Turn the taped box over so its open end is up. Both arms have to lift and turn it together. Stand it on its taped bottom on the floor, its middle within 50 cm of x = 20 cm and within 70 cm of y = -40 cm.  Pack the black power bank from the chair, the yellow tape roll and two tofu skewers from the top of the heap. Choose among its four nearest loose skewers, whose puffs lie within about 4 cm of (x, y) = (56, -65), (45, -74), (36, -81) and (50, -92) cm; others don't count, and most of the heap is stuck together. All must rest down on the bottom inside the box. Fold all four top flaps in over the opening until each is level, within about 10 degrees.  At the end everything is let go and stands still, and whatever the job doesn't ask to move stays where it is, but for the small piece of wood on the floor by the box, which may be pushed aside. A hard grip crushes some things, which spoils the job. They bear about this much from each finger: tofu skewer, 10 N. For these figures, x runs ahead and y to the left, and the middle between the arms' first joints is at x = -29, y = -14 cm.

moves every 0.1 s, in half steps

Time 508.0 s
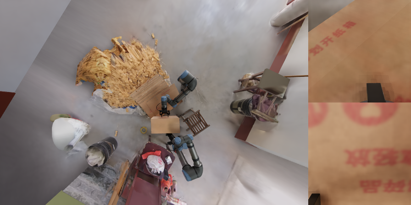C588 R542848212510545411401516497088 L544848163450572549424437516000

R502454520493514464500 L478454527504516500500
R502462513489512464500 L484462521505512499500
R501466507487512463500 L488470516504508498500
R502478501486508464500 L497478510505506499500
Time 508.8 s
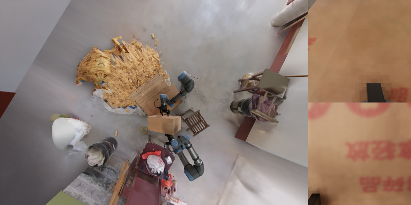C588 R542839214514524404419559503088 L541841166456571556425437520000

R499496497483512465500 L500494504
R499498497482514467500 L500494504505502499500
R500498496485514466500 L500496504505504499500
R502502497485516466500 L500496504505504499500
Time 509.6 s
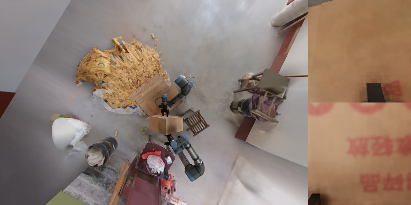C588 R542839213504504400444583502088 L541840166458569559424438519000

L501498505
L501498505
L501496505
L501496505
L501496505
R501498498495506488500 L501496505503502499500
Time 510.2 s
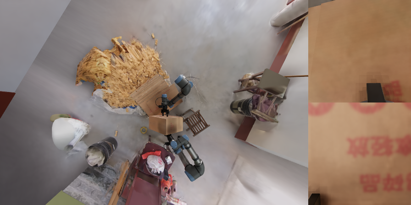C588 R542839213504504400445583502088 L541840166458569559424438520000

R501498498491514476500 L501496505505502499500
R501500498488520468500 L500496504505502499500
R501500498488520468500 L499498506
R501500498491520467500 L500498504504502498500
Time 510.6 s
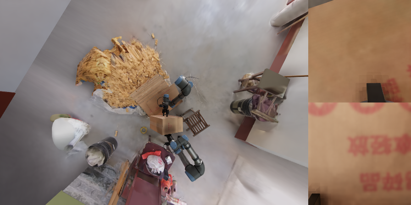C588 R541839213492498400461592501088 L541840165459569560424438519000

R500500500492520466500 L501496507505504499500
R502498501494520467500 L501496507505504499500
R502498501494522467500 L501496507504504500500
R503500499494522467500 L501498507505502499500
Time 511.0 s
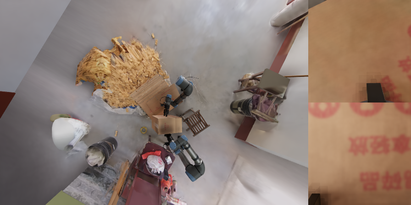C588 R541839213477497403482598501088 L541840166461568562423439519000

R503500499495520465500 L499498506505502499500
R502500501497520466500 L501498507
R504498500499520465500 L501496505
R504498500499520465500 L501496505
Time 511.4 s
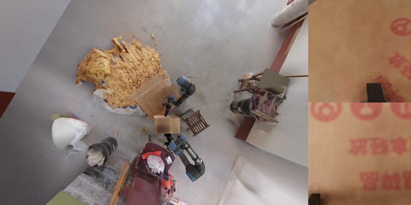C588 R541839214464502407504600500088 L541840166462568563423439519000

R504498500499518465500 L501496505
R504498500499516465500 L501496505
R504496500502514464500 L501496505
R504496500503512463500 L501498505
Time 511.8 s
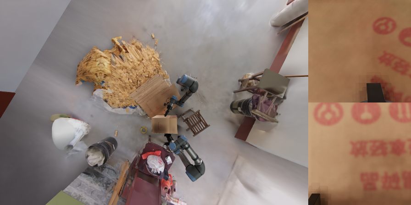C588 R541839214455512411527596499088 L541840166462568563423439519000

R504496500503512463500 L501498505
R504498500501510462500 L501498505
R504496500501508462500 L501496505
R503496499501506462500 L501496505
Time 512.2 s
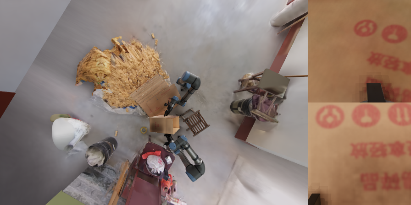C588 R541840214454525415550587499088 L541840166462567563423439519000

R503494499499504461500 L501498505
R503494499498502460500 L501498505
R504492498498500460500 L501496505
R504492498498498460500 L501498505
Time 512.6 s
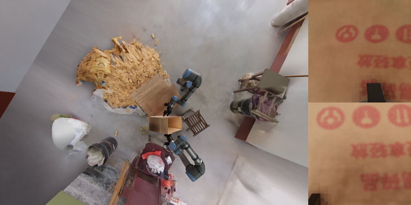C588 R541840214461536415570571498088 L540840166462568563423439519000

R504492498498498460500 L501498505
R505492496498498460500 L505496503
R505492491497496461500 L510496499503498499500
R507492483497494464500 L518496489500494496500
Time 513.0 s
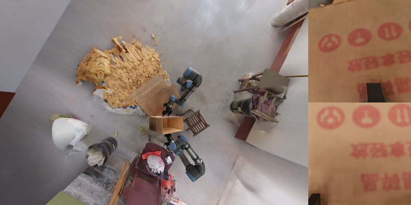C588 R542840214472544414586551499088 L541840165461568563423439518000

R506496478498490467500 L524498486499490490500
R506498478500492475500 L521498487499490490500
R505500480500490479500 L521500487500490488500
R507502479499490481500 L524504486498490487500
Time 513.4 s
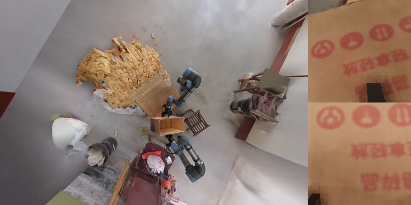C588 R543840210485548413593536504088 L545840161461571559418445513000

R507504476500490479500 L528506484497488485500
R506504481500492484500 L520504489499492490500
R505508482502492485500 L518508489500492491500
R505512480502492485500 L519512490500492491500
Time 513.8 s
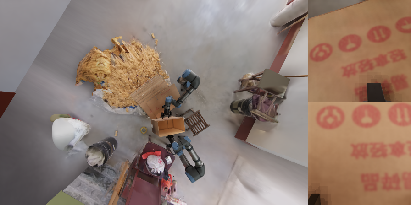C588 R544842207495549413596526509088 L549842158463575555413451509000

R506516478501492482500 L524516486500490488500
R506516478500492484500 L523516488499490490500
R504510484500492488500 L516510493499494493500
R504512484500494491500 L515512495499494493500
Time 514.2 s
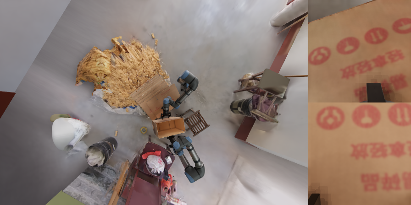C588 R544845203504550413598517514088 L552845155464578551410456504000

R504516484500494491500 L515516495502494492500
R506524481502492488500 L519522490500492491500
R505522480502492488500 L518522492500492491500
R506524481502492488500 L518520492500492491500
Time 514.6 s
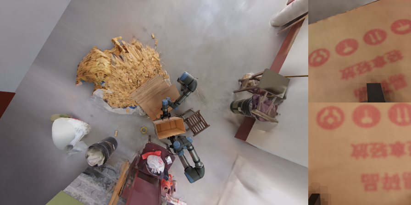C588 R545849200511551415598509518088 L555849152466580549408461500000

R503518486500494491500 L514516496502494492500
R505518487501494494500 L511516497501496494500
R502518488500494496500 L511520497501496494500
R503522486500494496500 L512522495501494494500
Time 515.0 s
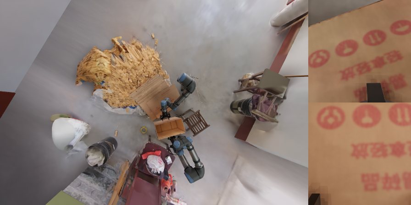C588 R546853198516551415597505522088 L557853150468582547406465497000

R505520487 L511520497501494494500
R504518489501496498500 L510516499501496494500
R504516489 L507516499501496494500
R503516490501496498500 L509514500
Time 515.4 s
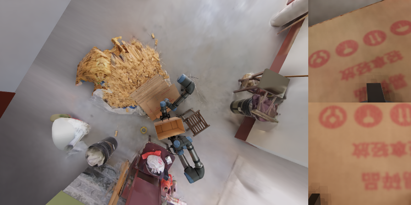C588 R546856196519551416597503524088 L559856149470584546405469494000

R504510493 L505510503
R504508493499496497500 L505508503501498498500
R503508495 L502508504
R504510493 L502510504502498497500
